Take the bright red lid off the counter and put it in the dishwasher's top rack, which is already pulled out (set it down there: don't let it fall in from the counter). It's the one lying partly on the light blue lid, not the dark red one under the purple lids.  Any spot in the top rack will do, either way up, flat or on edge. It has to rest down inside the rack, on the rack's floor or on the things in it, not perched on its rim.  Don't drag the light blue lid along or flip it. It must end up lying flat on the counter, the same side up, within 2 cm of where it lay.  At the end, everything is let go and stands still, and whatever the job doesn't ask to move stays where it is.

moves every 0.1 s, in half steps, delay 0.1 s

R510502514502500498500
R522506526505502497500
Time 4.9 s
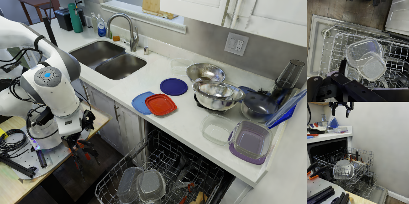C542 R429654367500599515543486589088e335551422

R544510554511504492500
R563516573518506487500
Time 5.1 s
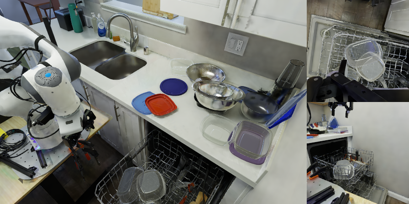C542 R430654369500599517542485589088e335551421

R588522597527510480500
R602528613534514475500
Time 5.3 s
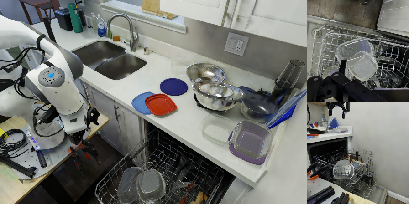C542 R434654375504597522542479588088e335550420

R612532623541516470500
R616534626548518467500
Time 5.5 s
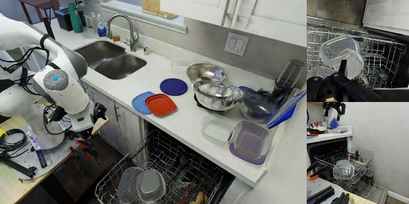C542 R442656384511594531544467584088e336550418

R617536622550518463500
R615538615550518463500
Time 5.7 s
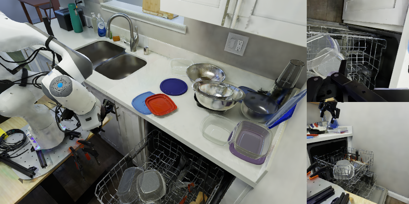C542 R451658395521588542544453577088e339549415

R618542610550518463500
R621544606548516465500
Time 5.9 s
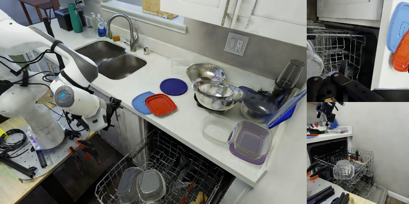C542 R459660406532578554541438566088e344548411

R625550597541516468500
R630554587535514473500
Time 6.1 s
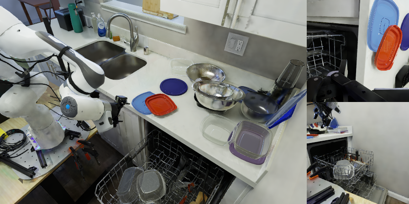C542 R467662416541566563538425554088e351548408

R627552567523510479500
R619550553517506484500
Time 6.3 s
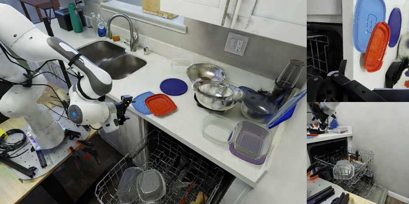C542 R475665423548557567534418545088e361548407

R600538536510502489500
R581528525505502493500
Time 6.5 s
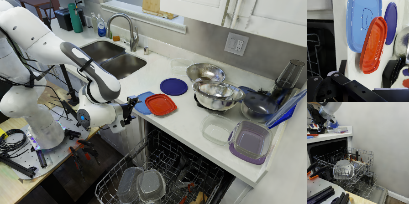C542 R482669427551553568533415541088e370549407

R556516515
R539504508
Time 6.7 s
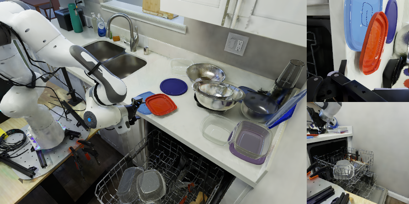C542 R486672429551552568532414540088e377550408

R526498504
R520494503
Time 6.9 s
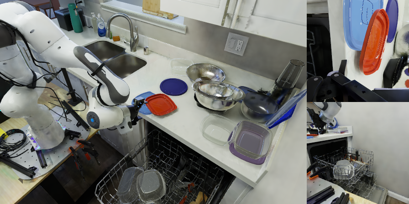C542 R488673429551552568532414540088e379551408

R516494502
R516494502
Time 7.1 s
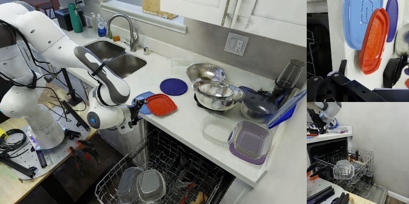C542 R489672429552552568532414540088e379551408

R512496502
R510498504
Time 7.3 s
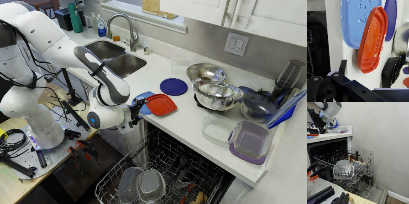C542 R489672429552551568531414540088e379551408

R506502503
R502502502
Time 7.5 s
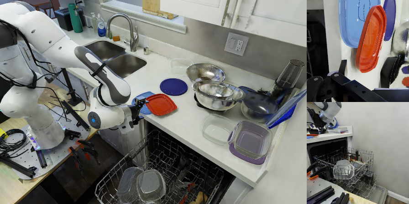C542 R490672430553550569531414540088e380551408

hold
hold
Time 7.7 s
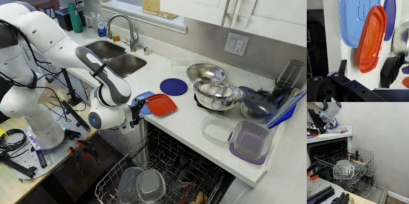C542 R490672430553550569531414540088e380551408

hold
hold
R508508499500496500480
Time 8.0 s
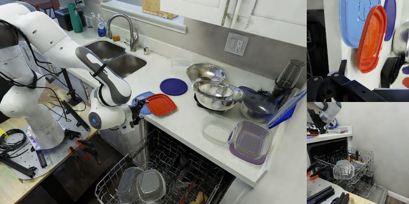C542 R490672430553550569531414540088e380551408

R518518501500494500480
R532534501500486500462
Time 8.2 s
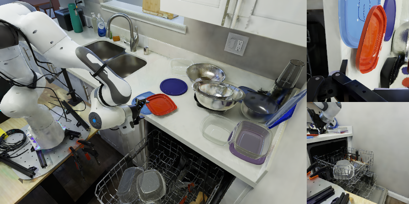C542 R491672430552550569530413540081e381552408

R543552499500478502472
R549562498498476502474
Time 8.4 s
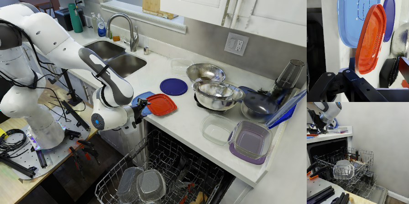C542 R493673431551549571528413540061e384553408

R552564494498476502484
R538550490498482502493
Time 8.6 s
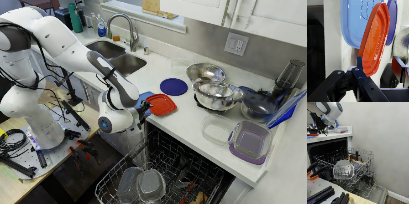C542 R496677432547549573526413542043e390556408

R530538493500488502500
R523526497500492502500
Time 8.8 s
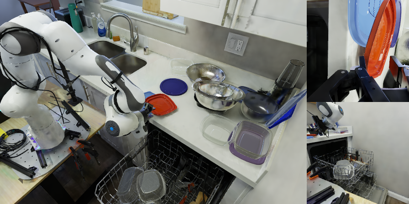C542 R500681433544549575525413543040e396559408

R518516503500494502500
R515512508
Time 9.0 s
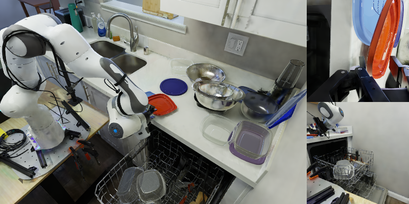C542 R501683433543549576524413543040e399560408

R509508507
R509506509
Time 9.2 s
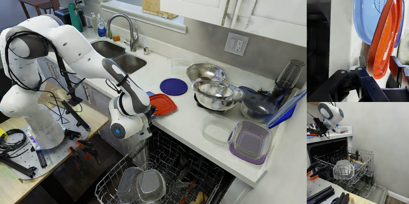C542 R503684434542549576524413543040e401561408

R507506509
R508504511
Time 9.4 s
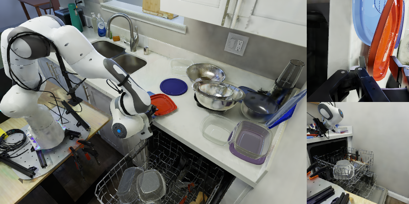C542 R503684435542549576523413543040e401562408

R508504513
R510506514
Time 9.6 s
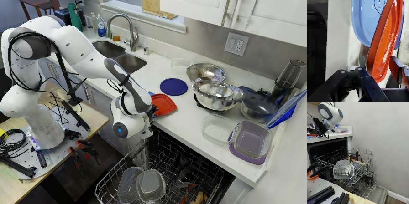C542 R504684436541549577523413543040e402562408

R510506512
R509506506
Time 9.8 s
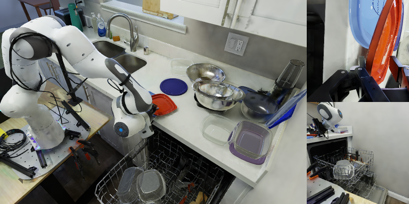C542 R504684437541549577523413543040e402562408

R508506499
R507504497
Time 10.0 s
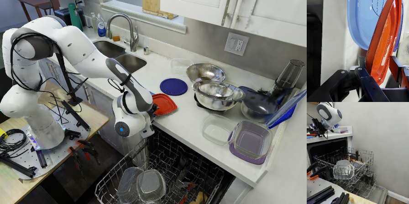C542 R504684438541548577523413543040e403563409

R505504495
R505502495
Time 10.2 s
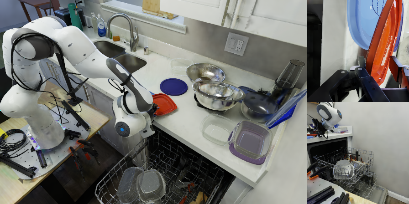C542 R505684438541548577522413543040e403563409

R503502494
R503504494495502503460
R503502496497502504460
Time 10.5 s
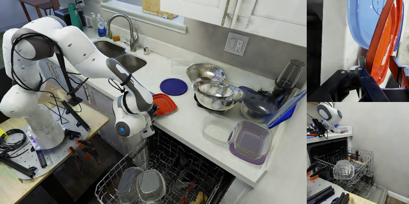C542 R505685438541549577523413543038e403563409

R500502498498502502463
R500500500500500502473
